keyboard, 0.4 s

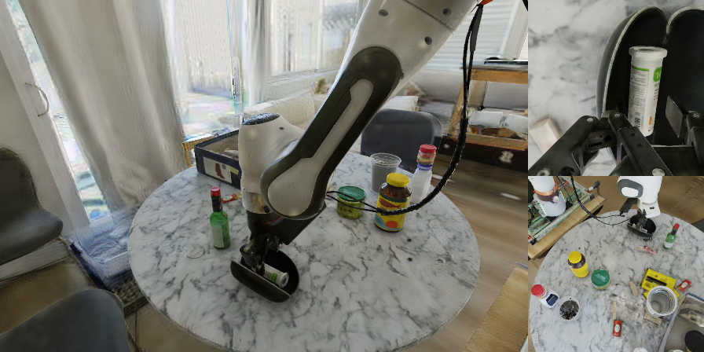R -9 478 488, 1 100 0, -62 1 -78, 44. Camera 520, -1 45 89, 100 3 0

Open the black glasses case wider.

> d1 f8 s1 x1
